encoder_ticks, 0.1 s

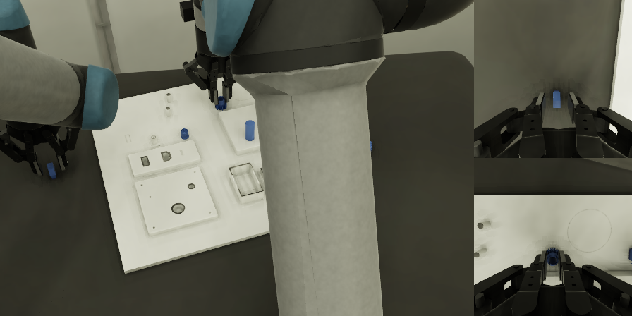R joints -179 -54 89 -125 -90 -7, 666 -103 40, 0 -1 -100, 15 -99 1, 14. L joints -199 -67 113 -136 -90 -28, 550 205 33, 0 0 -100, 15 -99 0, 29. Camera -126 4 716, 67 -12 -73, -17 -98 0
17,1436,3062,625,1021,1967,14,-214,1281,3339,499,1026,1735,29

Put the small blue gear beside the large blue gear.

17,1430,3059,633,1021,1967,0,-214,1273,3335,511,1026,1734,29
